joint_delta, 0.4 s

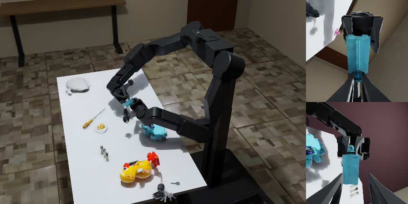R joints -58 31 78 -66 7 9 -69, 474 -37 149, -21 97 12, 49 0 87, 41. L joints 28 -11 -16 91 123 53 -64, 437 5 158, 0 -100 0, 51 0 86, 12. Camera 857 1492 1202, -27 -78 -56, -94 33 0

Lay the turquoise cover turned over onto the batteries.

R501501499495501498500501 L505499501499498494497488
